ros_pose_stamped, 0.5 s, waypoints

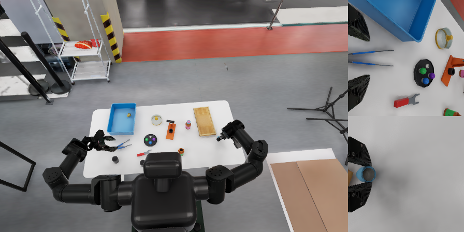R 469 -440 22, 20 11 -97, -49 87 0, 29. L 446 353 76, 29 -65 -71, -91 -41 0, 61. Camera -188 -29 1405, 54 -4 -84, -6 -100 1
right_pose: {position: {x: 0.4689, y: -0.4404, z: 0.0216}, orientation: {x: -0.250, y: 0.961, z: 0.029, w: 0.112}}
right_gripper: {position: 0.0293}
left_pose: {position: {x: 0.4456, y: 0.3528, z: 0.0761}, orientation: {x: 0.776, y: -0.501, z: 0.322, w: 0.208}}
left_gripper: {position: 0.0615}

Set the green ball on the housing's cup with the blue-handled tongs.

right_pose: {position: {x: 0.4747, y: -0.4259, z: 0.0602}, orientation: {x: -0.184, y: 0.974, z: 0.043, w: 0.121}}
right_gripper: {position: 0.0000}
left_pose: {position: {x: 0.4454, y: 0.3530, z: 0.0760}, orientation: {x: 0.776, y: -0.500, z: 0.322, w: 0.208}}
left_gripper: {position: 0.0622}
